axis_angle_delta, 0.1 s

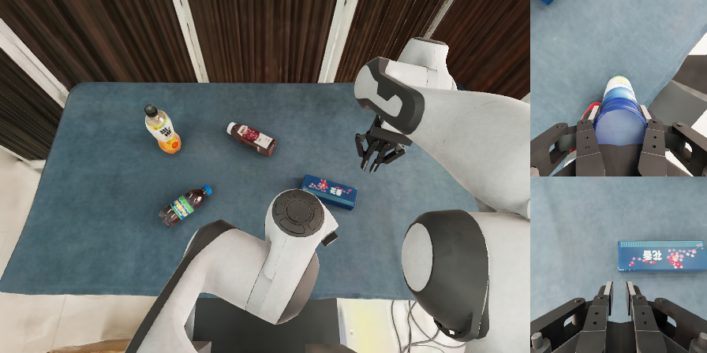R 563 -310 121, -42 14 -90, 31 95 0, 16. L 315 -71 161, -2 -1 -100, -83 -56 2, 42. Camera 213 -26 863, 39 0 -92, 1 -100 0

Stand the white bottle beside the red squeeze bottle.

right position: 0.0 0.0 0.0; rotation: -0.28 0.87 0.40 0.1; gripper: 1.6
left position: 0.2 0.4 -1.1; rotation: 0.25 -0.76 0.60 1.9; gripper: 0.2
